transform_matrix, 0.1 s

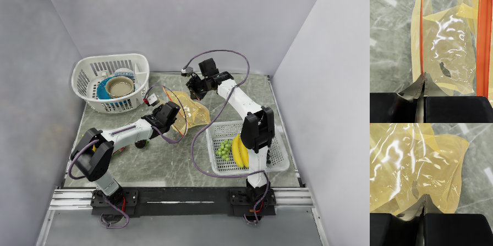R 449 -41 174, 35 58 -73, 85 -52 -1, 0. L 359 72 126, 79 5 -61, 40 -80 45, 2. Camera -174 12 962, 51 -2 -86, -1 -100 1
right matrix: 0.387 0.854 0.349 0.449 0.625 -0.521 0.582 -0.041 0.678 -0.007 -0.735 0.174; gripper: 0.000
left matrix: 0.467 0.400 0.789 0.359 0.604 -0.796 0.047 0.072 0.646 0.455 -0.613 0.126; gripper: 0.002

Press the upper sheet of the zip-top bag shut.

right matrix: 0.395 0.842 0.367 0.441 0.617 -0.539 0.573 -0.045 0.681 0.000 -0.732 0.188
left matrix: 0.467 0.400 0.789 0.359 0.604 -0.796 0.046 0.072 0.646 0.454 -0.613 0.126; gripper: 0.000
